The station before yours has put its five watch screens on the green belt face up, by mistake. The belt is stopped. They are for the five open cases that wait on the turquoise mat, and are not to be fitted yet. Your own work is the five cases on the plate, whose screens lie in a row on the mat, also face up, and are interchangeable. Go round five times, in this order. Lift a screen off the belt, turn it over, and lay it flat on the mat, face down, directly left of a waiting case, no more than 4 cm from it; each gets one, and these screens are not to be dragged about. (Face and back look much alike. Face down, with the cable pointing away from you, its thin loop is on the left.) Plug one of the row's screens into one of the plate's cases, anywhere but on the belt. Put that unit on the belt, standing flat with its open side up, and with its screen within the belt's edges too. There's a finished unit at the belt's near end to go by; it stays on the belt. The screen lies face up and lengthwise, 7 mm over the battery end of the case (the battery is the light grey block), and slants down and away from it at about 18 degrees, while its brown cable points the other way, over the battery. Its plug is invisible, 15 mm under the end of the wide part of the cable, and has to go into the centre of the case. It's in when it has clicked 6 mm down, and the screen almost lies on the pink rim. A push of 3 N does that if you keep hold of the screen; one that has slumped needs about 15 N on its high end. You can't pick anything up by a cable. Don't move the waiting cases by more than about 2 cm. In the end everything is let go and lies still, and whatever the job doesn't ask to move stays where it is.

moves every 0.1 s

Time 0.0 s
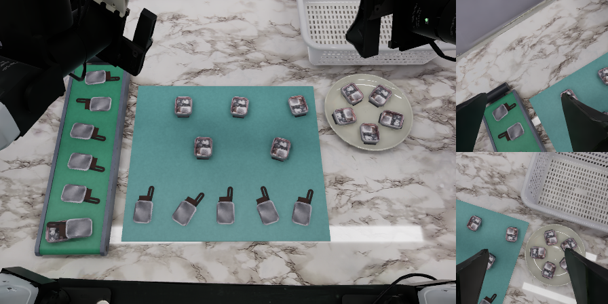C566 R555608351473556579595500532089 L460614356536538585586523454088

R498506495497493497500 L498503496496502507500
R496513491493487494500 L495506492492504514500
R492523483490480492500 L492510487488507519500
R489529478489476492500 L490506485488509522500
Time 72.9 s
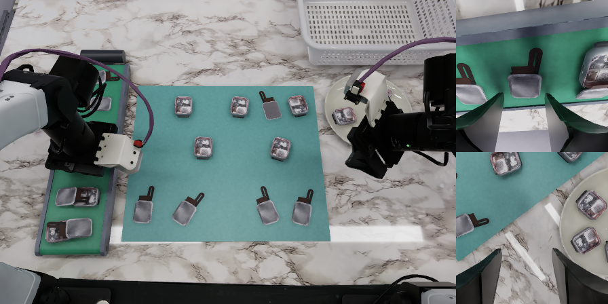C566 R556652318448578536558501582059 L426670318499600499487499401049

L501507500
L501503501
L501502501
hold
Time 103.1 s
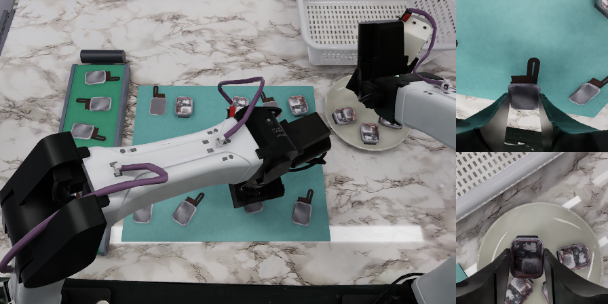C566 R574660358544561566585496447038 L508665301493597523597501526034

R453489486498486502490 L458481532509511500490
R468487490500490502490 L473483525508509499490
R468488490500491503490 L475481526509510497490
R466490488500491503490 L476479528510510497490
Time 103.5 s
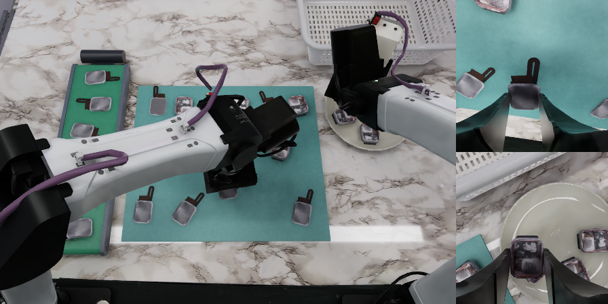C566 R563660356537563568590495457038 L498665307492596528598503519034

R458491485500489503490 L467480530510511497490
R466489489501491503490 L475479527509508497490
R467489488501492503490 L475479528509509497490
R468490488501492504490 L475480528510510498490
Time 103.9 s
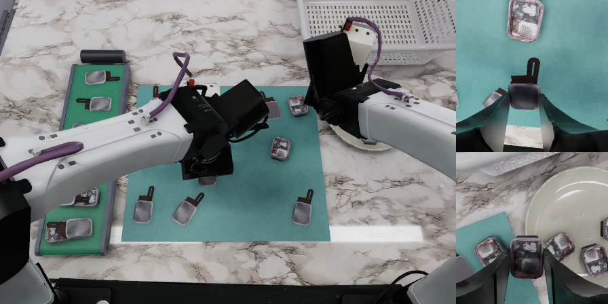C566 R552660353529565570594494466038 L489664313494594533599502513034

R461490486501491504490 L467482529510511499490
R467489489501492503490 L474482525509508499490
R467489489501492503490 L475480528510508498490
R467489490501492503490 L475481528511510499490
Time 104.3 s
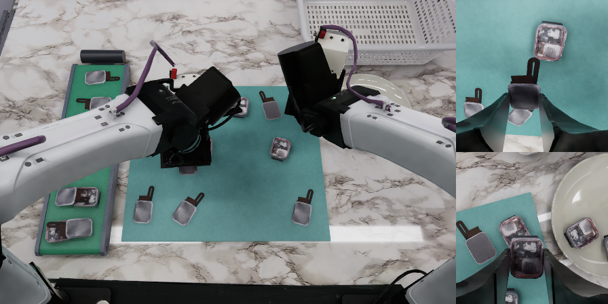C566 R541661349522566572597495475038 L480663318495593538600502507034

R460489489501491503490 L467482530511511499490
R467488493502493503490 L474481526510508499490
R466489494502493503490 L477480527508507498490
R466492494501493503490 L480481526507506497490
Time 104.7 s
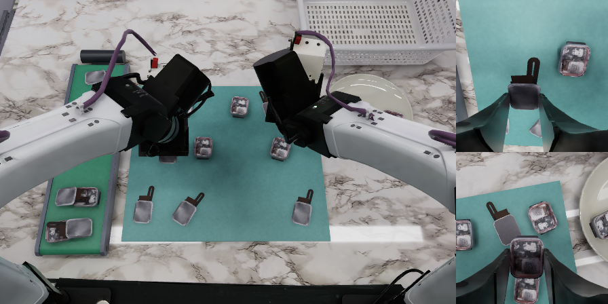C566 R530660345515566574599497484038 L470662324495591542600504503034

R459495491500491502490 L474483527505505497490
R467496493500493502490 L479484521505504496490
R467498493500492502490 L486483518504505496490
R467500492500493502490 L491483514504506495490
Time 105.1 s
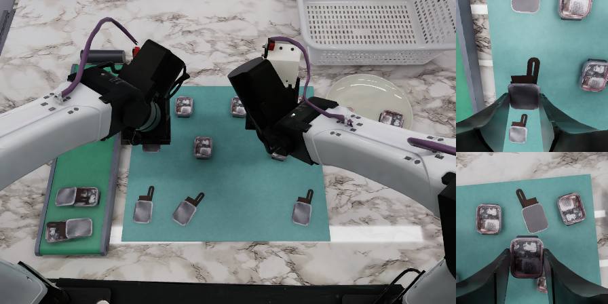C566 R519660343508566575600497492038 L462662329494590542600505503034

R459501491500491502490 L490483515504505495490
R465499493501492502490 L492483515505504495490
R473506496501495502490 L497483512505503495490
R482511500 L503484508505504495490
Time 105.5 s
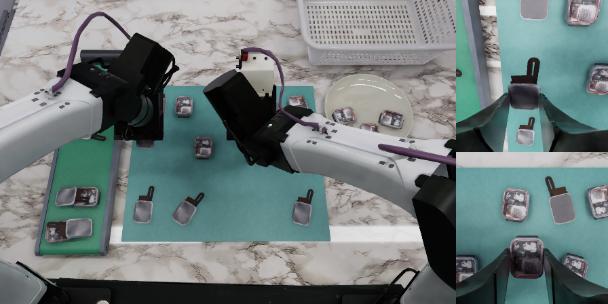C566 R510663339502567574600497500038 L459662331495590542600505502034

R484515502502500503490 L504484507504503495490
R483514501502501503490 L504484507504503495490
R485507502503501503490 L504484507504503495490
R491504504503501503490 L503485507505502496490
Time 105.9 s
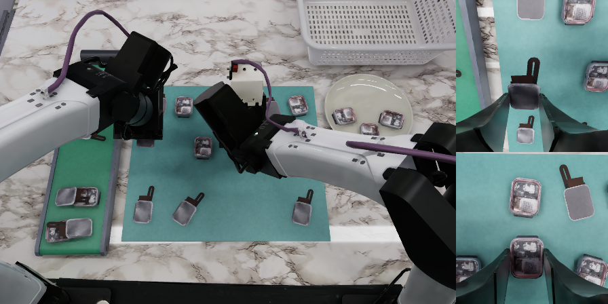C566 R506669338502568574600496501038 L460660331498590543600503500034

R494503506503501503490 L503488507504501497490
R496503506503501503490 L502493506503501498490
R498506505502501502490 L502498504
R499508504 L501499503
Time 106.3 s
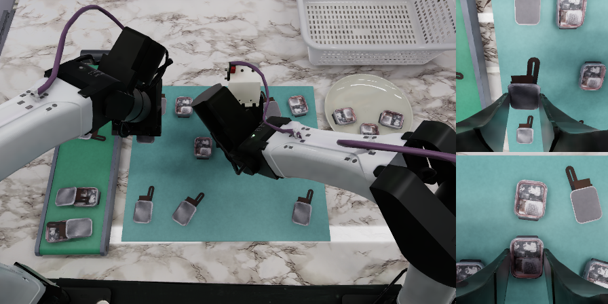C566 R505671339501566575600498501038 L460658332500589546600500499034

R501509502 L501499502
R501508502 L501499502
R502506501
R502503502
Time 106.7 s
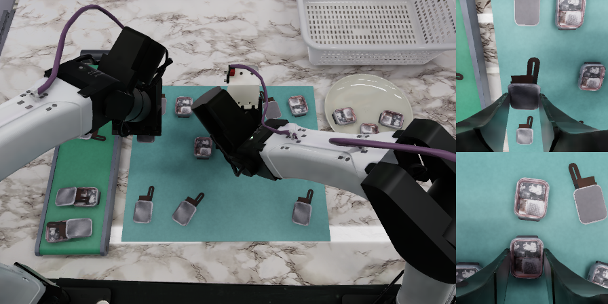C566 R505673339501566575600498501038 L460658332500589546600500499034

R502501501
R502501501
R502501501
R502501501
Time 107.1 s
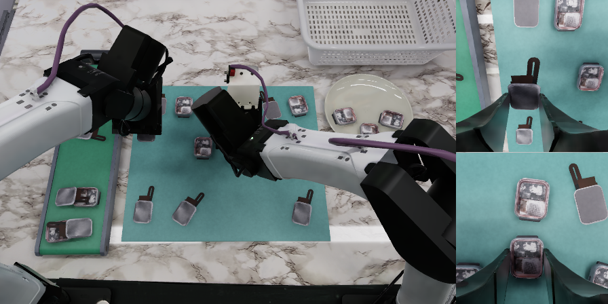C566 R504673339501566575600498500038 L461657333501589546600500499034

R502501501
R502501501
hold
hold
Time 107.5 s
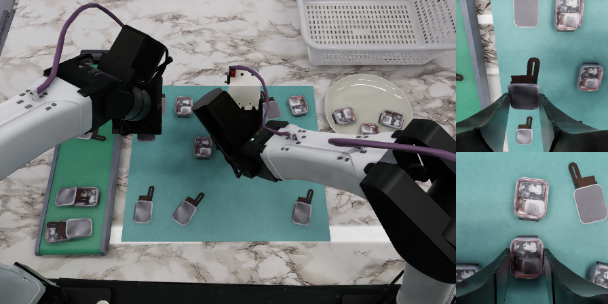C566 R505673339501566575600498500038 L461657333501589546600500499034

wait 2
R501498501
R501497501
R501497501501501500515
R501497501501501500515
R501497501501501500513
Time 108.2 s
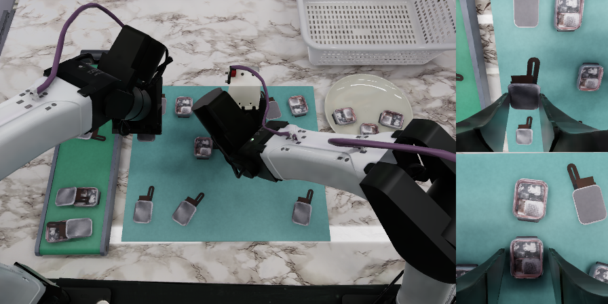C566 R505673339501565576600498500051 L461657333501589546600500499034

R501498500
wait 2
R500498500
R500495500
R500491500
R500488500
R500485500
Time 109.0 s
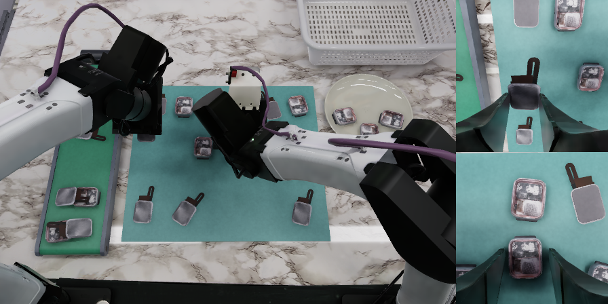C566 R505673339502566575600498499051 L461658333501589546600500499034

R499476500
R498466502
R496455503498492501500
R495447504496485500500
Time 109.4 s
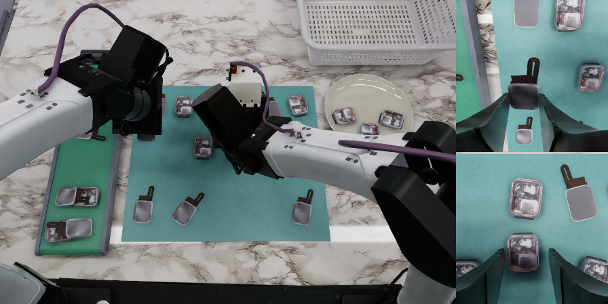C566 R506668339502567574600496501051 L461658333500589546600500499034

R506448498494478499500
R519454491492473497500
R518469489492477497500
R524483482492475496508
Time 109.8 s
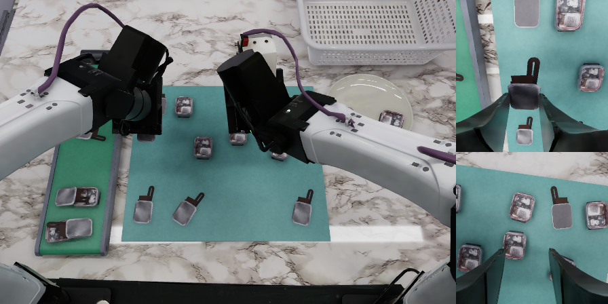C566 R511654340490569572599498516052 L460658333500589546600500499034

R527496477491473495508
R524503476491475495506
R526497478493474497500 L508501500
R527492482495472499500 L515501499501500499490
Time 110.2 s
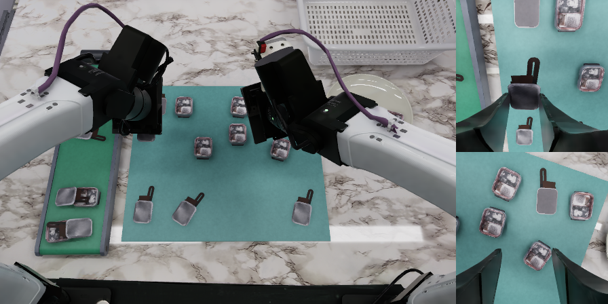C566 R521655335481575563594495533059 L461658333500589546600500499034

R522494482496475500500 L515501499
R524494481496473500500 L528502498501500498490
R525495479496470501500 L537502499501499497490
R518497480496473501500 L535502500501499497490
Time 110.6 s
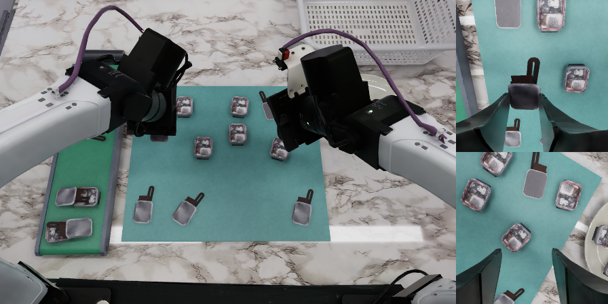C566 R532654331472577557587496549059 L469658333502588547600499498034

R519496479497474501500 L537502498501499497490
R516495481498474502500 L537502497502498498490
R518497478497472503500 L544502498502498498490
R512497481497477503500 L534502497
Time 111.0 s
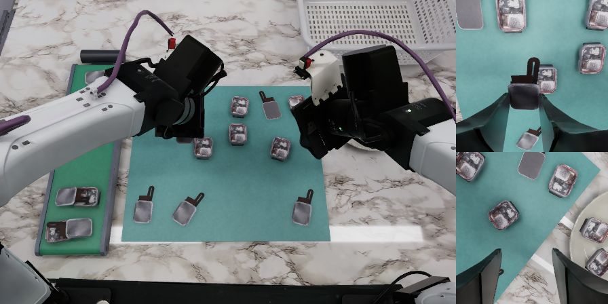C566 R541654328464579550578497562059 L481659332504587548600497496034

R512496481498477503500 L533503496500497499490
R512496479498475504500 L532503496500496499490
R516496477498473505500 L540503496501497499490
R513496481499479505500 L531504493
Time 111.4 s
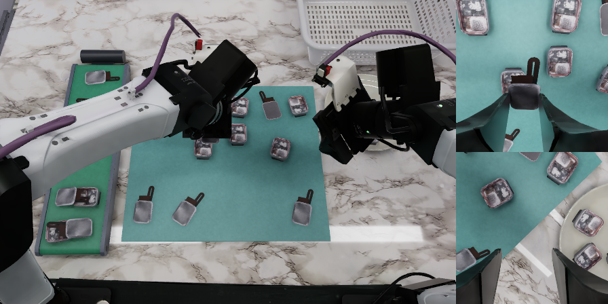C566 R549654325457580543569498573059 L493660333506586550600495497034

R508496481499483505500 L526506493
R502495481499486505500 L521505495499497501490
R502495482499488505500 L522505497499497502490
R504495485499491505500 L522506493
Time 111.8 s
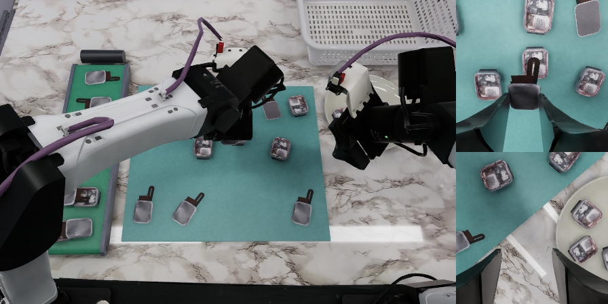C566 R553653323454580539563498578059 L502661333506586550600494498034

R503496486499492505500 L516506491498499502490
R497496487499493505500 L507504492498499502490
R496496487499493505500 L503506494
R496495488499493506500 L501508495
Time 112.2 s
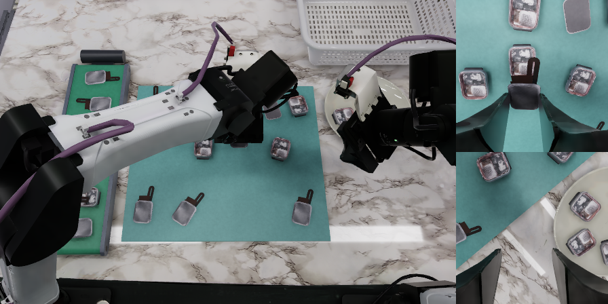C566 R555653321454580539562498578059 L505662332506587550600494499034

R498495489499494506500 L502510495
R499495489499494506500 L504511495
R498495489499494506500 L505510495
R497495488499494506500 L506509496
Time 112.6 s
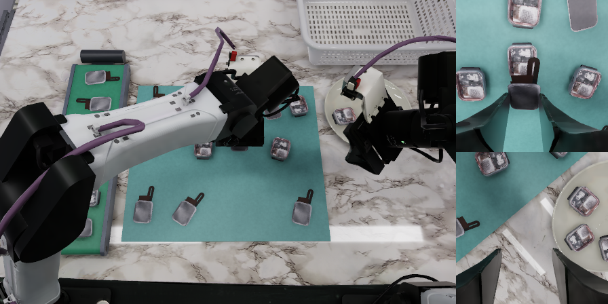C566 R558653320454580539562498578059 L506665331504587548600496499034

R494496489499494506500 L506506497
R492496490499494505500 L504504498
R490496491499494506500 L503502498
R490495492499494506500 L502501498
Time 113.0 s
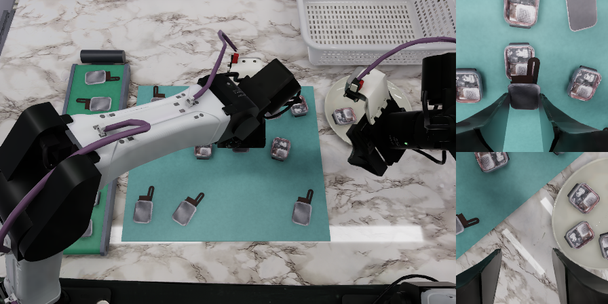C566 R559653320454580538562498579059 L506666331504587548600495499034

R491495492499494506500 L502501497
R490495492499494506500 L502501497
R491495493500495505500 L502501497
R493495496500497504500 L501501498
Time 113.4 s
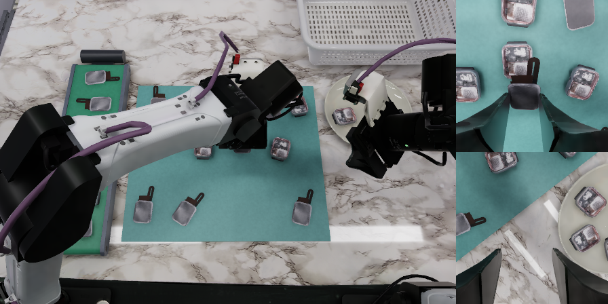C566 R557653318450579536559501581059 L507666330505587549600495499034

R496497498500498503500
R498499499
hold
hold
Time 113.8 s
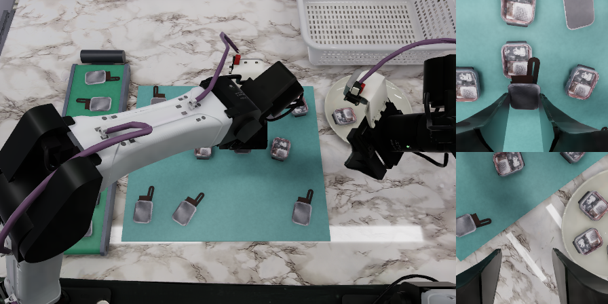C566 R556652318447577535557502582059 L507666330504587549600495499034

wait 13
L496501500
L493502500
L493505499499500502490
L493507499
L495507498
L494506498
L494506498
L494506498
L494509498498500503490
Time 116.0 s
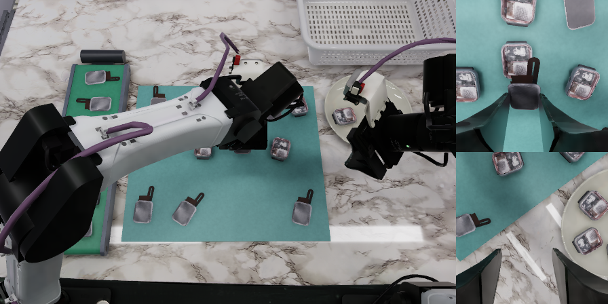C566 R556652318448578535558502582059 L507666330504587549600496499034

L493512497498500503490
L493513497498500503490
L493513497498500503490
L494513498498500503490
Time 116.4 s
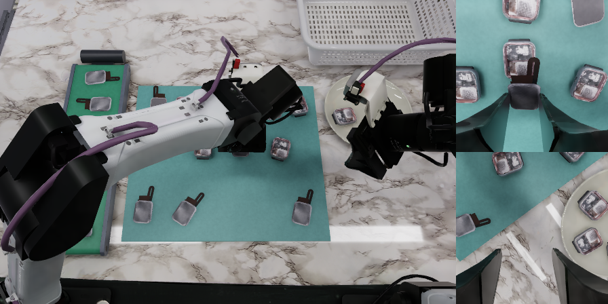C566 R556652318448578535558502582059 L506669330503588548600497499034

L495511499498500503490
L496509499
L496506499
L498504498
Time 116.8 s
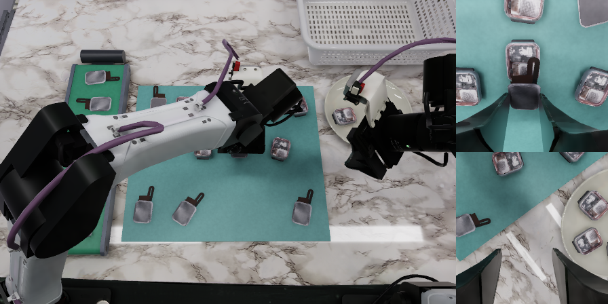C566 R556652318448578535558502582059 L506671330501588548600499500034

L498503498
L498503498
L498503498
L498503498
L498503498
L498503498
L498503498
L498503498
L499503498
L500502498
hold
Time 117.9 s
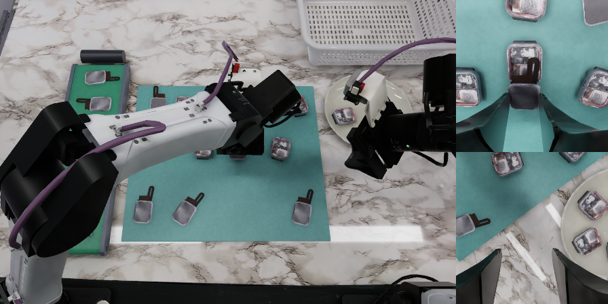C566 R556652318448578535558502582059 L505672329500588547600500499034

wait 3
L500501500
L500504500
L499506499
L500508499
L499507499
L499506499
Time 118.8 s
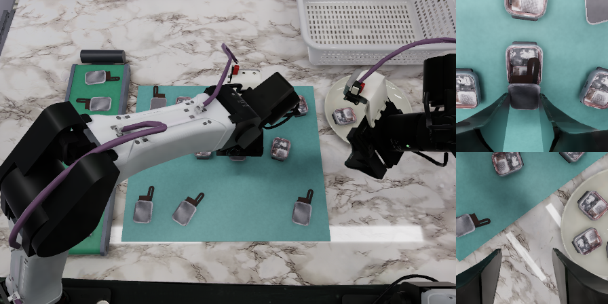C566 R556652318448578535558502582059 L505673329500589546600500499034

L500504500
L501503501
L501503501
L501503501
L501502501
L501502501
L500502501
L501502501
L500502501
L500502501
L501497502501500499490
L502492503502500498490
L502493503
L502493503
L502493503
L502493503
L502493503
L502493503
L501493503
L501493502
L502492503
L502490503
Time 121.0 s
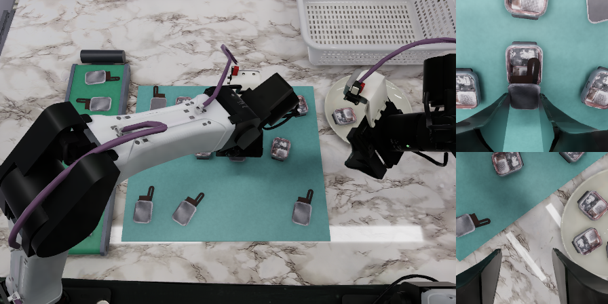C566 R556652318448578535558502582059 L505673329501589546600500499034

L502490503
L502490503
L502491503
L502491503
L502491503
L502491503
L502491503
L502491502
L502492501
L502494501
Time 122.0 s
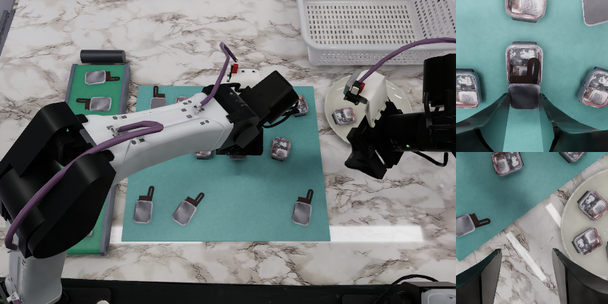C566 R556652318448578535558502582059 L505672330502588547600499499034

L501496501
hold
hold
hold
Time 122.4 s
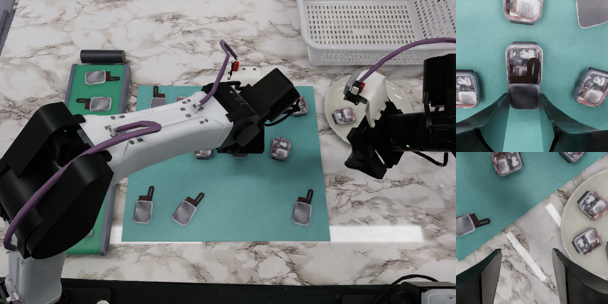C566 R556652318448578535558502582059 L506671330503588548600498499034

L499501498
L498502498
L499502499
hold
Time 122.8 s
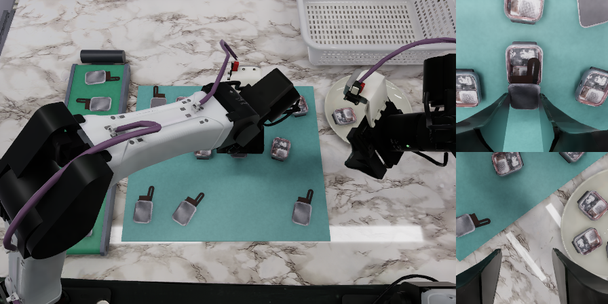C566 R556652318448578535558502582059 L506671330502588548600498499034

hold
L499506499
L498511498498500502490
L498511498498500502522
L498511498498500502522
L498511498498500502519
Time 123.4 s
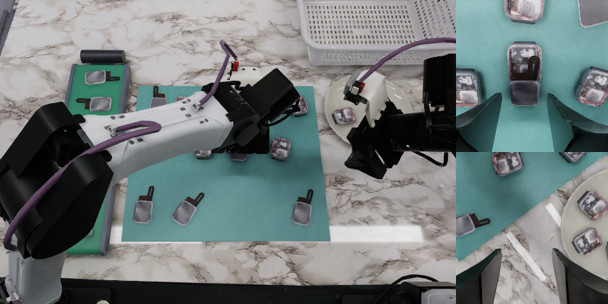C566 R556652318448578535558502582059 L505671330502588548600498499054

L498511498
L498511498
L498510498
L498509498
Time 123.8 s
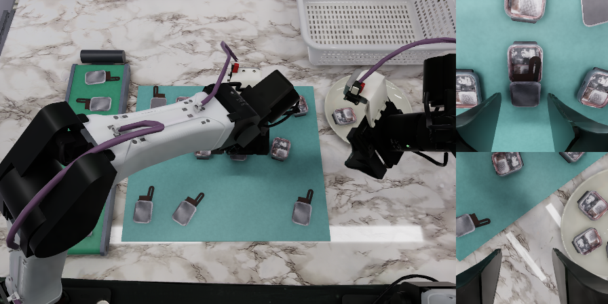C566 R556652318448578535558502582059 L505672330501588547600499499055

L499507506494500501500
L499504513490500500500
L500501514490500500500
L497500512489501500500
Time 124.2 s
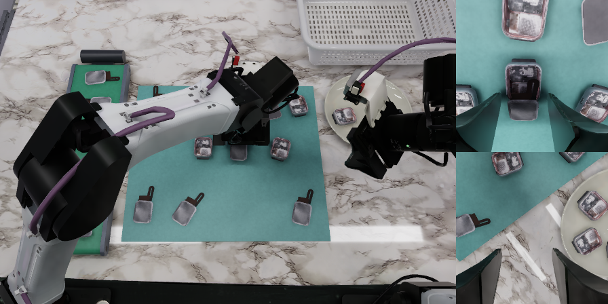C566 R556652318448578535558502582059 L506674335500591541600499501055

L496500504488502501500
L499500502488503501500
L498501502489502501500
L496501499491502501500
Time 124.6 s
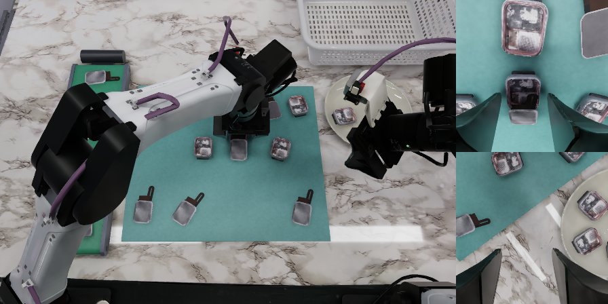C566 R556652318448578535558502582059 L506674338500594533600500500055

L496502499491502501500
L497502500492501501500
L499503503492501501500
L498502501493501501500
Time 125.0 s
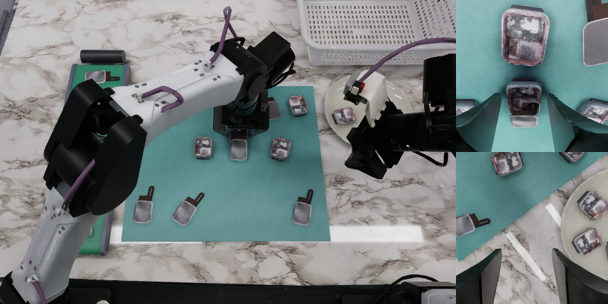C566 R556652318448578535558502582059 L506675340500596528600500500055

L497501497495501501500
L497499495496501500500
L499498495
L499497496
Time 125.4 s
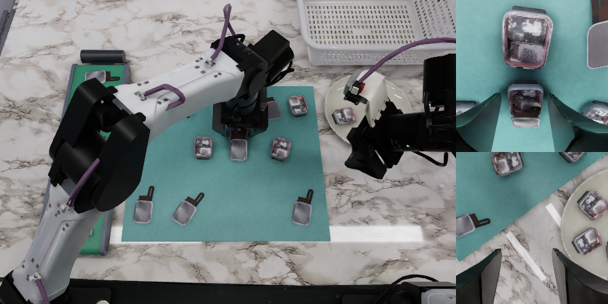C566 R556652318448578535558502582059 L505676339499597525600501499055

L499497497
L499497498
L499497499
L500497500
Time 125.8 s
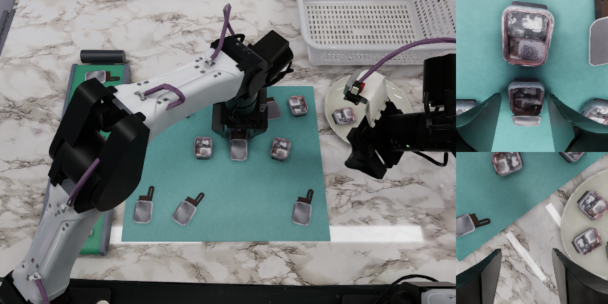C566 R556652318448578535558502582059 L505676339499597523600501499055

L500497500
L500497500
L500497500
L500497500
L500498500
L500498500
L500498500
L500498500
L500498500
L500498500
L500498500
L500498500
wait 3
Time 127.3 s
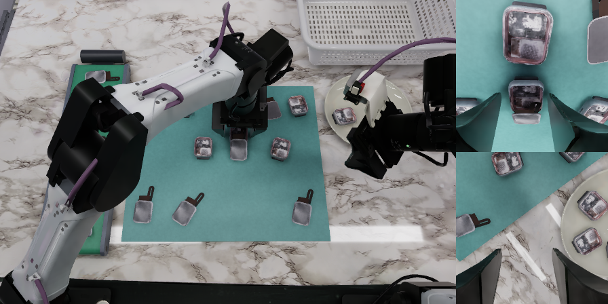C566 R556652318448578535558502582059 L505675339500597524600500499055

hold
hold
hold
L500501501500500500473
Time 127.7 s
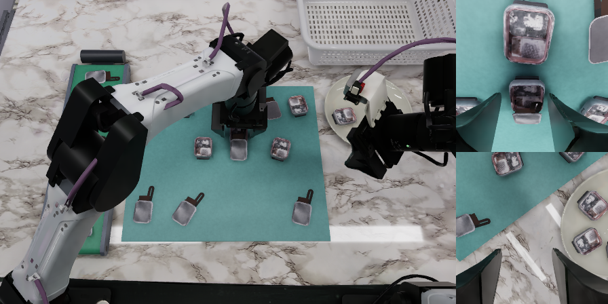C566 R556652318448578535558502582059 L505675338500597523600501499051

L500501501500500500473
L501501501500500500480
L500501500500500501491
L500501500500500500491
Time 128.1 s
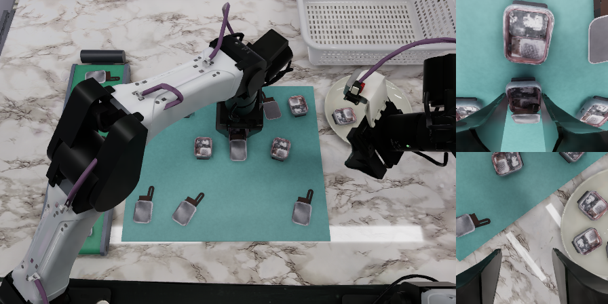C566 R556652318448577535558502582059 L505675339500597523600501499038

L500501501500500500491
L500491500
L500482501
L500471500499508501490
L502461501498516502490
L497453500498523501490
